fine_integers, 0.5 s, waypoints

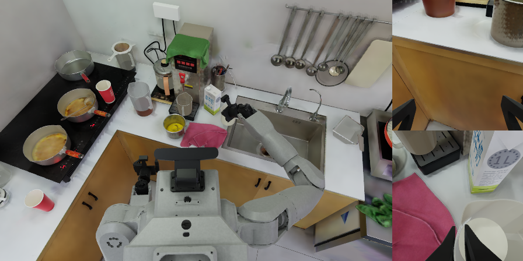R 693 -195 380, 54 45 -71, 64 -77 0, 10. L 451 244 274, 93 1 -36, 1 -100 0, 90. Camera -164 -28 1492, 55 0 -83, -2 -100 -1
69274,-19476,38031,-25232,-9078,-10459,974,45111,24420,27392,-25895,-83,-17693,8960

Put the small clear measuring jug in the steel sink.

72344,-34917,31272,-26530,-7184,-10463,0,45010,24395,27189,-25898,-73,-17695,8936
